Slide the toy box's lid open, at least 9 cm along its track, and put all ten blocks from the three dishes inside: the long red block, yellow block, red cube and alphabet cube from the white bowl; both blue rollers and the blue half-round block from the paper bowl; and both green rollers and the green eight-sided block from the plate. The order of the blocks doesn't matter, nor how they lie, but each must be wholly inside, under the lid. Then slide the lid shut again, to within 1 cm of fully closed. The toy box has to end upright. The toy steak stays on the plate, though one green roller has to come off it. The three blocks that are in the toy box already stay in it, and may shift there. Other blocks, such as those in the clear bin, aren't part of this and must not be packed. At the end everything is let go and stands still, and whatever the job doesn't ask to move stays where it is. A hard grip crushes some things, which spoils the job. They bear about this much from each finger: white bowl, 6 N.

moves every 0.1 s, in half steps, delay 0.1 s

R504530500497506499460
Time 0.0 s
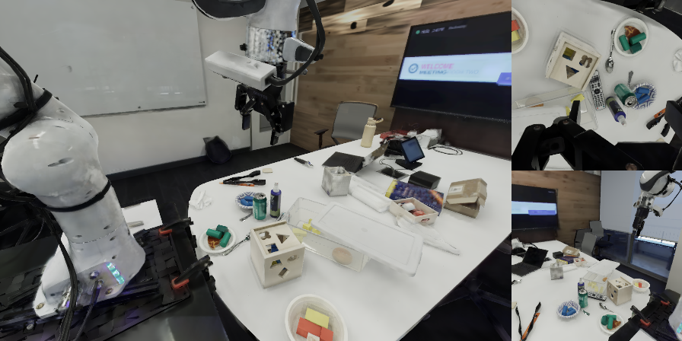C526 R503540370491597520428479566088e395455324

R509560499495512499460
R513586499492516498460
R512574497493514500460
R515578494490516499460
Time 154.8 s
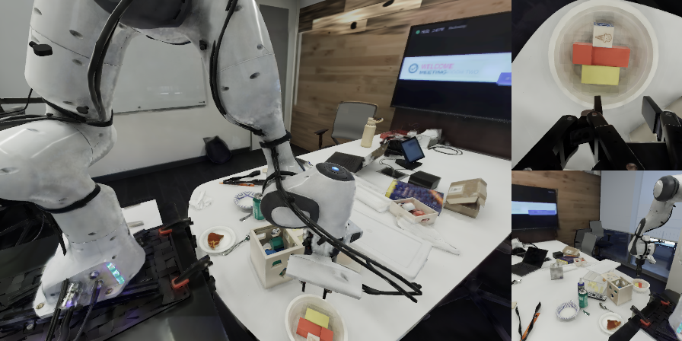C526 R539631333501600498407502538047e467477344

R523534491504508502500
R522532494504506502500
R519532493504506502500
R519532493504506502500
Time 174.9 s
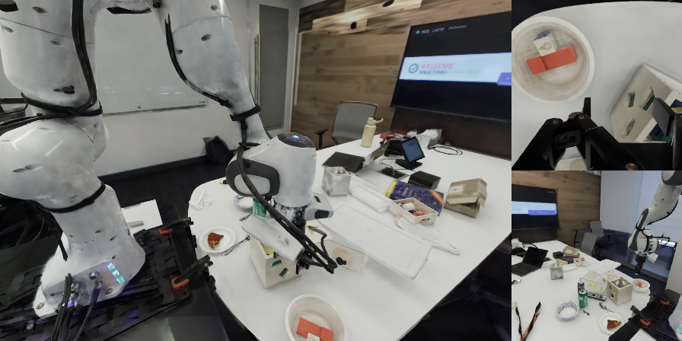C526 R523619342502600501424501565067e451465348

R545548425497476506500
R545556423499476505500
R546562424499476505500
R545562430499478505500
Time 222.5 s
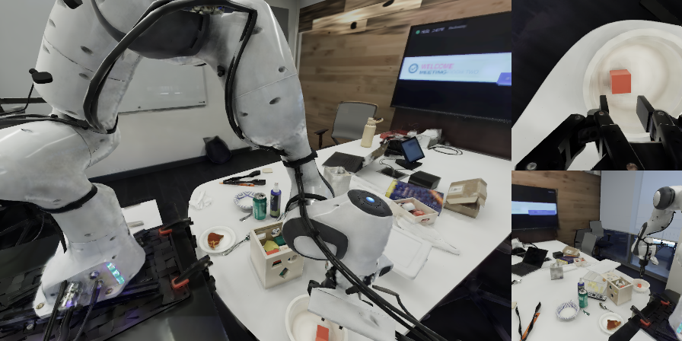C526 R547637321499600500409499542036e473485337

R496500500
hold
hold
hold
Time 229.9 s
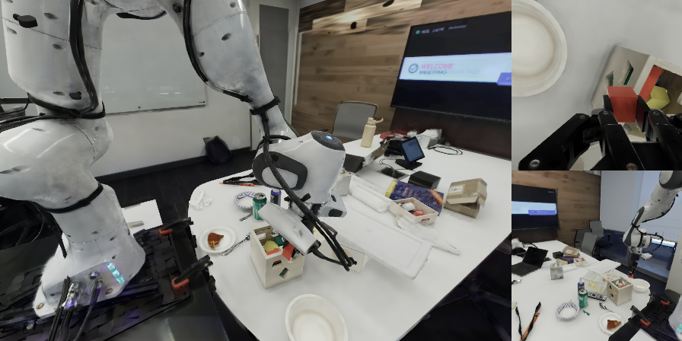C526 R523618360487598513436481575029e454466348

R457492562506526503490
R457494565506528503490
R453496571506530503490
R462496562505524501490
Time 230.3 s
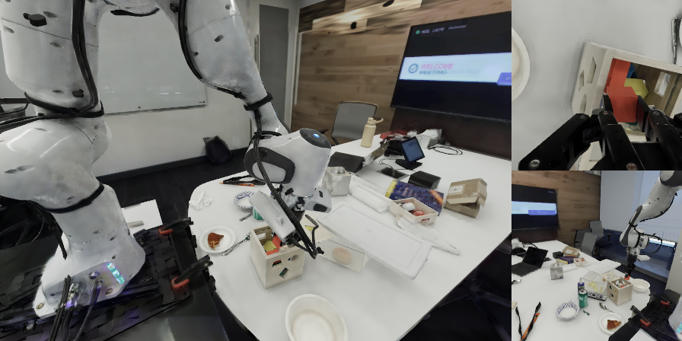C526 R517618369484597518447477582029e451465351

R467496554504522500490
R472494544505520497490
R474494538505520497490
R478496534503518498490
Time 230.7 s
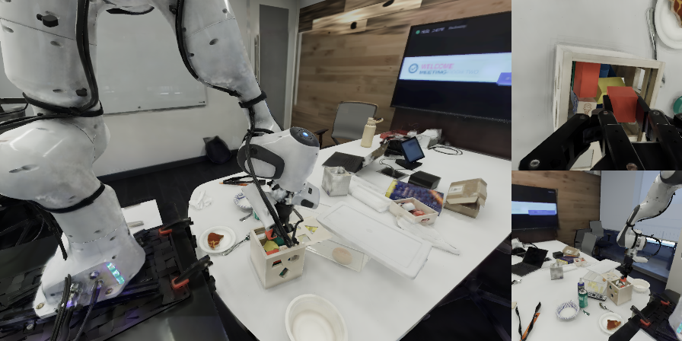C526 R512618377484596521456473586029e450464352

R481496527502516496490
R485496522502512496490
R487496521501510495490
R488496519501510495490
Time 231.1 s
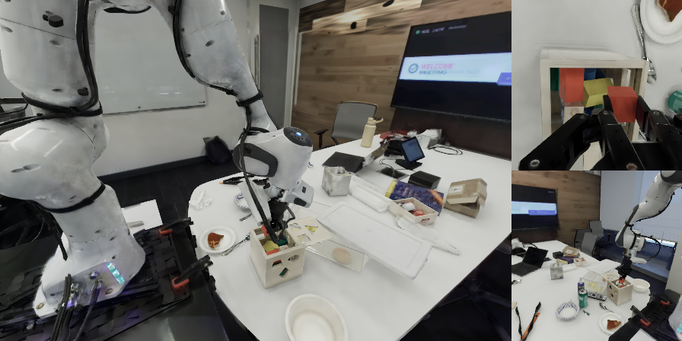C526 R510618381484596523461472588029e449464353

R489496518501510495490
R489496518502510496490
R491494512502508496490
R494494506501506495490
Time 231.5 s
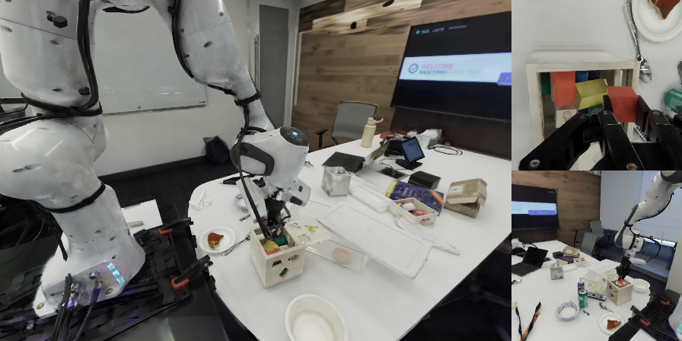C526 R509618383484596525464471589029e448463354

R497494502500504496490
R498494501500504496490
R498496501499504494490
R498496501499502494490
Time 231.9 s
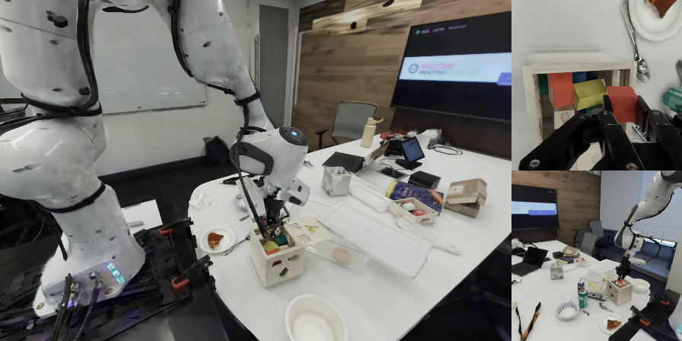C526 R509618384484596525465471589029e448463354

R498496501
R497496502
hold
hold
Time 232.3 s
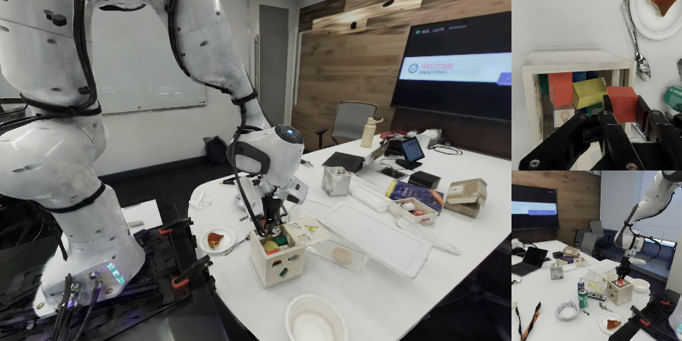C526 R508617384486596524465472589029e447463354

hold
hold
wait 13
R504532500
R505562501
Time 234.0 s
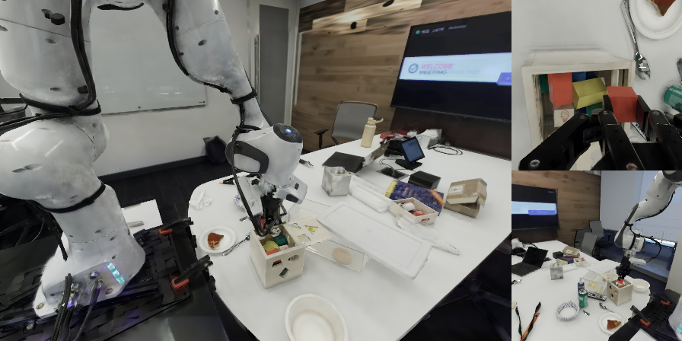C526 R508617384487596524465473590029e448463354

R507568500
R503578498
R503576498
R503568498
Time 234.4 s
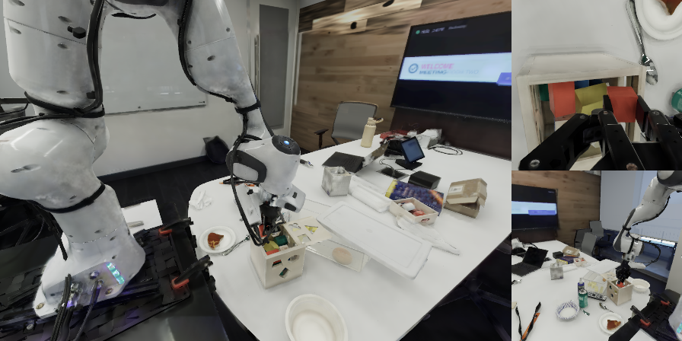C526 R507626384487596524466473590029e454467355

R503558498
R503548498
R506532499
R506526499
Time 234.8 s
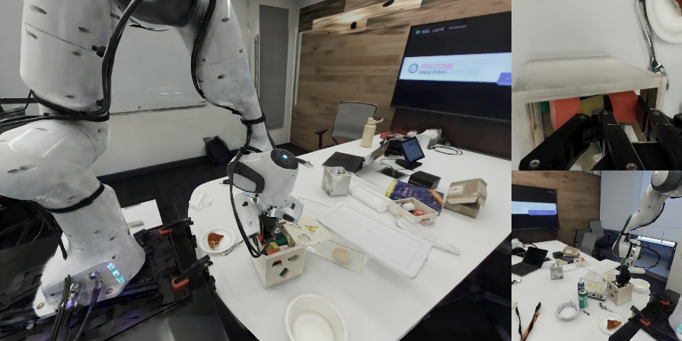C526 R506633383486596524466473590029e459471356

R506524499
R503522498
R503524498
R501526497
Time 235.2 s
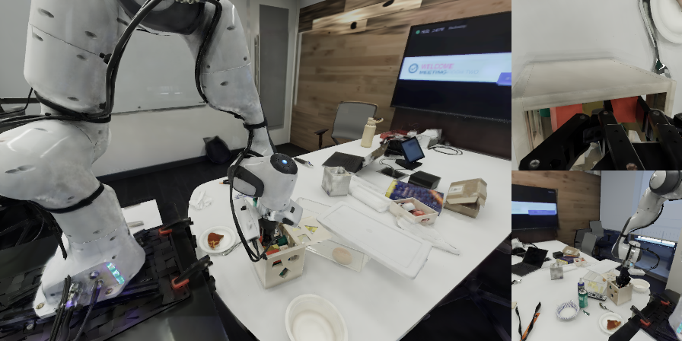C526 R506636383486596524466473590029e462473356

R501526497
R503522498
R503516498
R506510499
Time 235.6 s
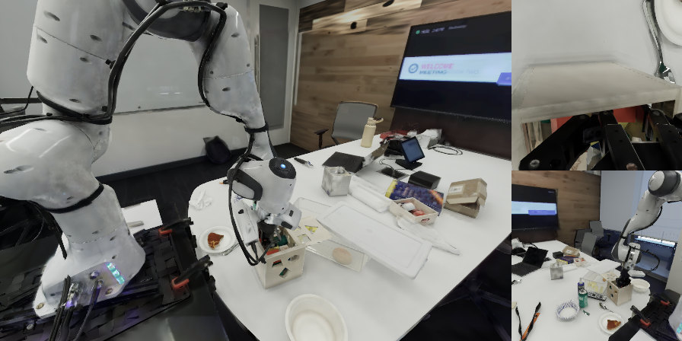C526 R506639383486596524466473590029e463475356

R506506499
R506504499
R506504499
R503504498
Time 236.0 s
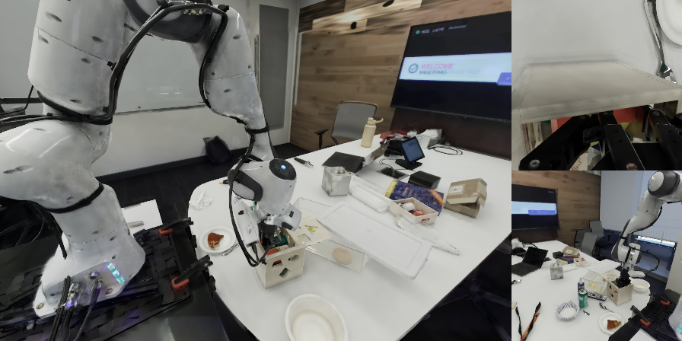C526 R506639383486596524466472590029e464475356

R502504499
hold
hold
hold
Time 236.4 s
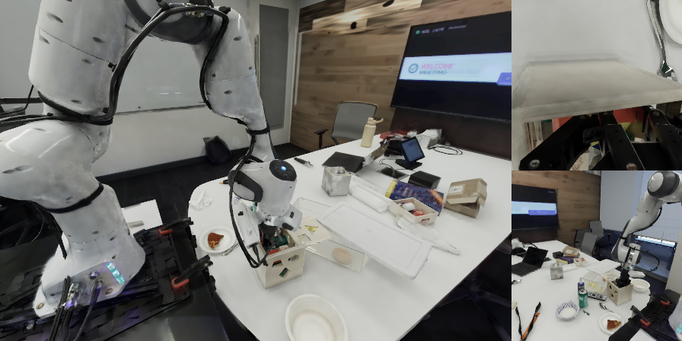C526 R506639383487596524465472589029e464476356

hold
hold
R500500500500500500514
R500500500500500500508
R500500500500500500508
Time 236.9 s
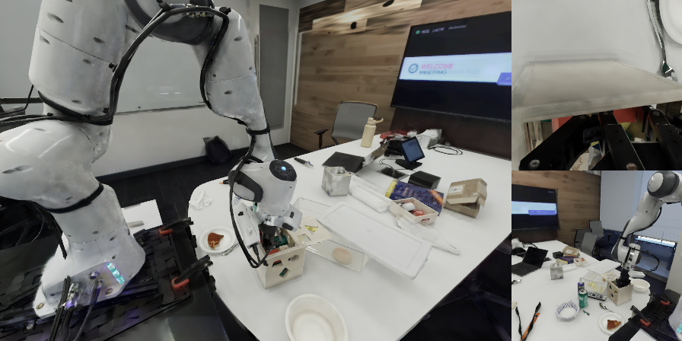C526 R506639383487596524465472589036e464476356

hold
hold
hold
hold
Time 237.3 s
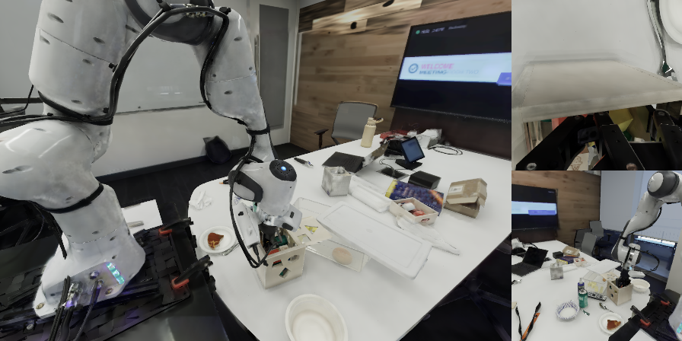C526 R507639383487596524465472589036e463475356

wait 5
R502458499
R502418499
R512380500
R514354501
R532380502490502499500
R545416506481502495500
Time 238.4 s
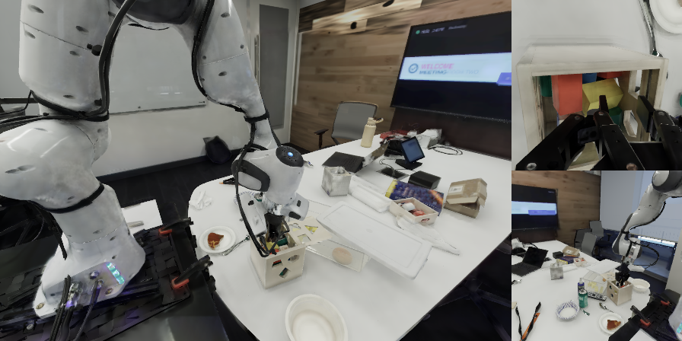C526 R513625384489596525464472589036e457469356

R548456507476502495500
R558486512475502496500
R570502513475502496500
R577510509476504495500
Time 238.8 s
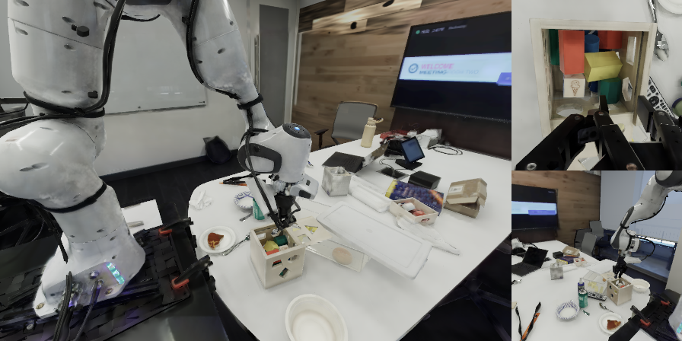C526 R522619386494599516462483591036e453467358

R559514503480504498500
R551516500483504498500
R545512497483502498500
R543508498484502500500
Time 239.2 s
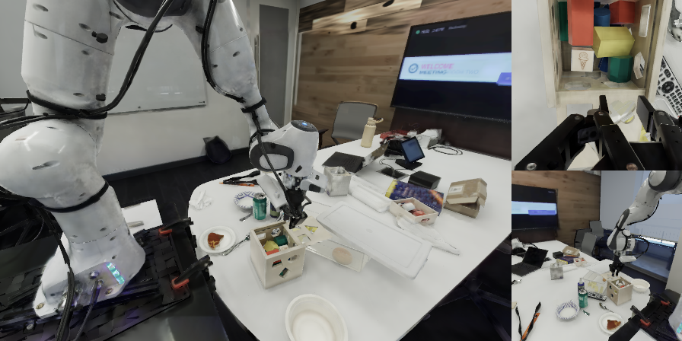C526 R531620388498600510462490592036e456470362

R537506499486502499500
R530504499487502501500
R524504498487504501500
R520502495487504501500
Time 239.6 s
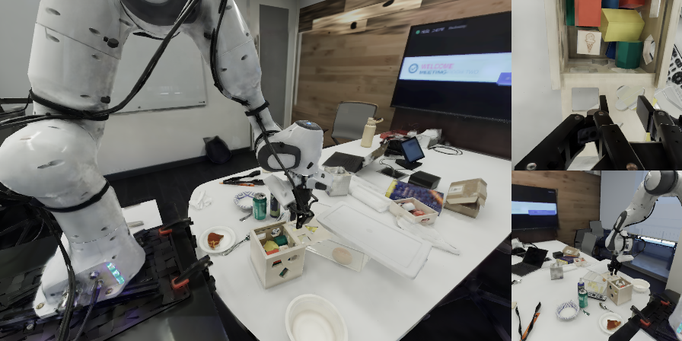C526 R536621389500600506462494592036e458473365

R519502496488502503500
R518502494488502503500
R515500494488502503500
R509500492489502502500
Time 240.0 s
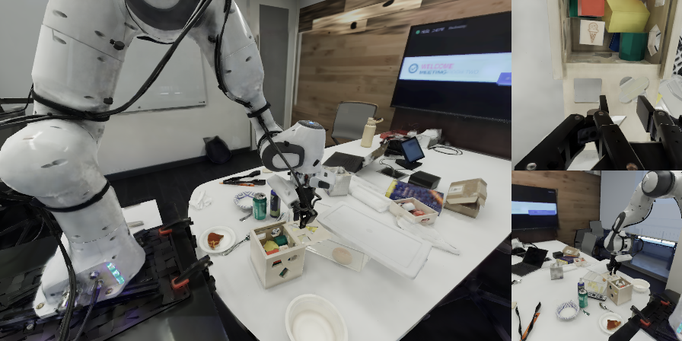C526 R539622389501600504462497593036e459474367

R503500494490502503500
R499498491490502503500
R499498491492504502500
R497498490492504502500
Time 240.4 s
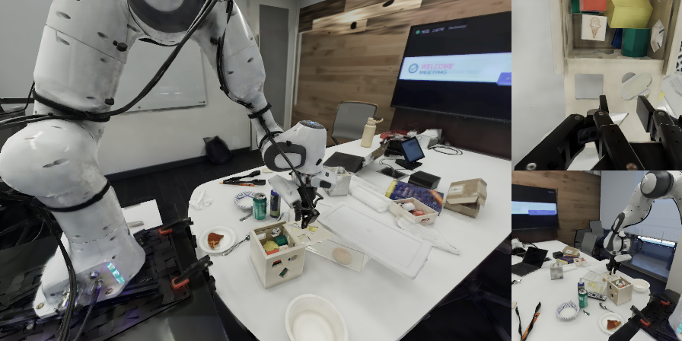C526 R540622389501600503462497593036e459475367

R497498490493502504500
R496498493493502504500
R498498497
hold
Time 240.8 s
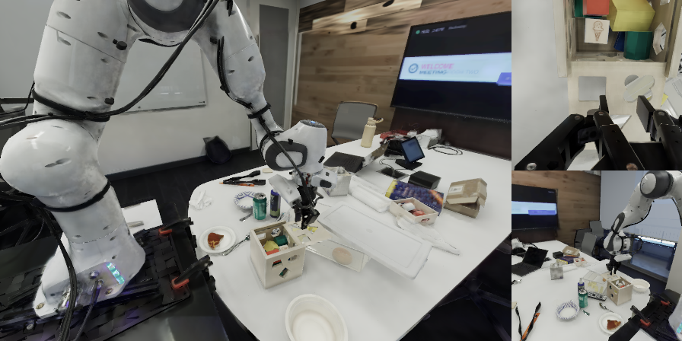C526 R540621388500600500463500593036e459475368

hold
hold
hold
hold
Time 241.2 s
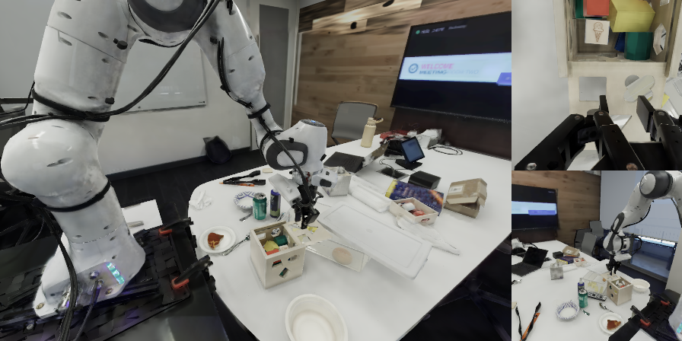C526 R540622388499600500464500593036e459475369

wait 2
R503510501502500499464
R505522501502500499464
R508532502502502499468
R512538505502502499478
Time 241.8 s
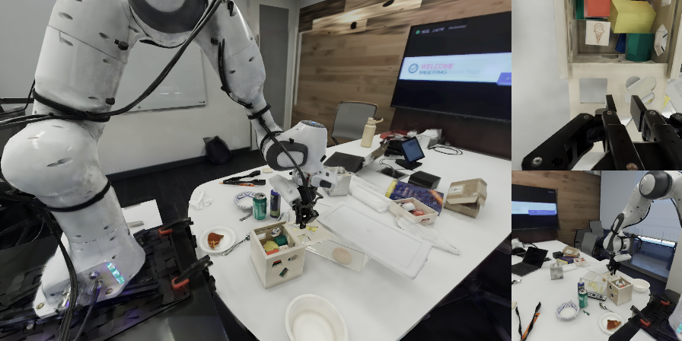C526 R539623388499600499463501593013e459476369

R512536505502502499487
R513530506
R511524507504502495500
R509520508504502495500
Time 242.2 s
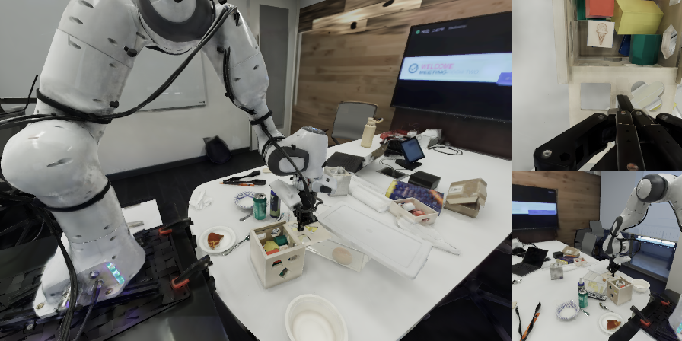C526 R540628387498600497463502593000e462479371

R507518508505502497500
R506518510505504497500
R506518510507504496500
R506518510507504496500
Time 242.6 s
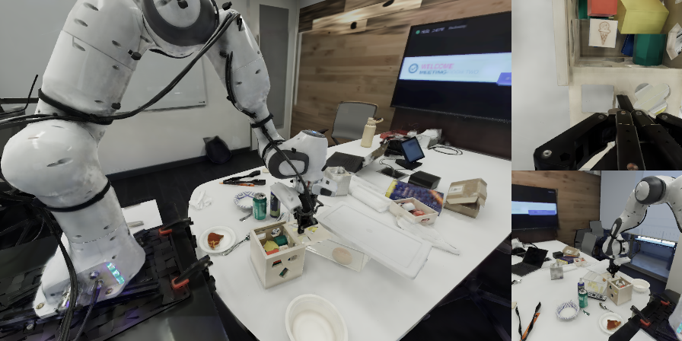C526 R540630387498600497463502593000e463480371

R498516508507502496500
R489518504507502496500
R477518500507502496500
R465518495506502499500
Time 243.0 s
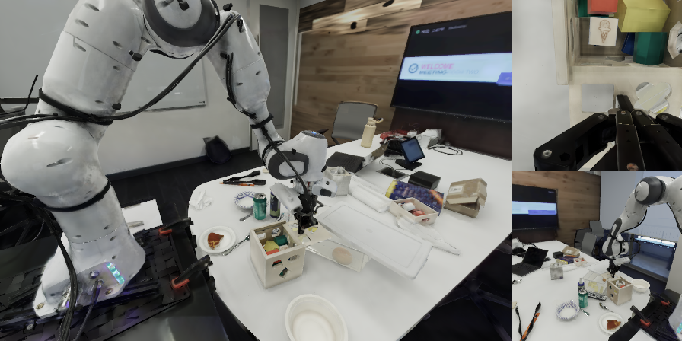C526 R541630387499600497463502593000e463480371

R450518490506502499500
R438518485506502499500
R429518481505502501500
R423518480
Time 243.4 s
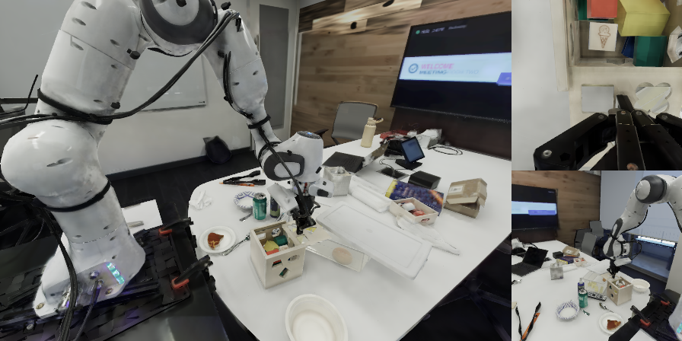C526 R538630386501600498464502593000e461478370

R422518478
R422518478
R421518479
R421518479
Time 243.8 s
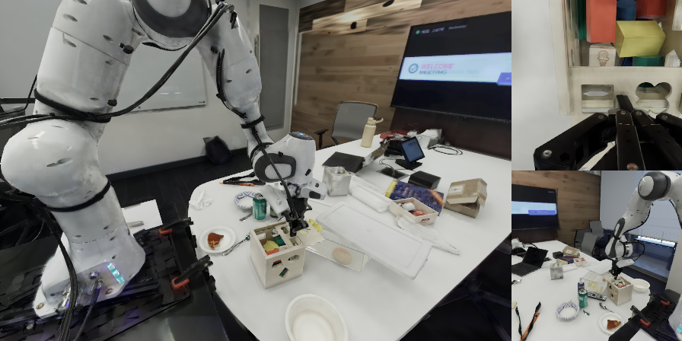C526 R531630384500600498465502594000e459476369

R421518479
R421516479
R421516479
R421516479
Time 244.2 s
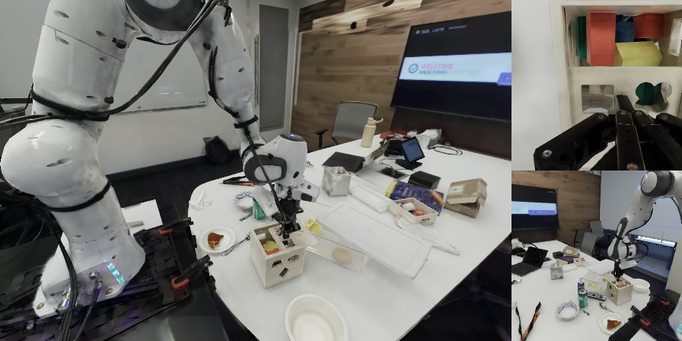C526 R525630381501600498465502594000e457473368

R421516479
R421516479
R423516480
R427516482
